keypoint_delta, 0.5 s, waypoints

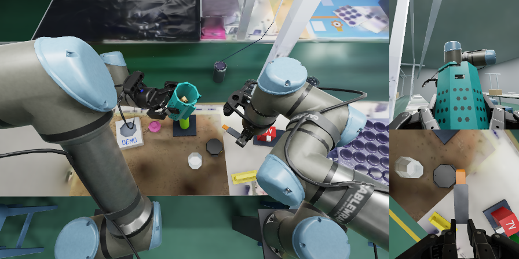R 167 573 225, 0 100 0, 63 0 77, 21. L -42 466 307, 84 -42 -36, -39 1 -92, 69. Camera 749, -1 91 41, 100 1 0

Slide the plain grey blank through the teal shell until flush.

R456356532517499514482499486 L520494513474436548443434472
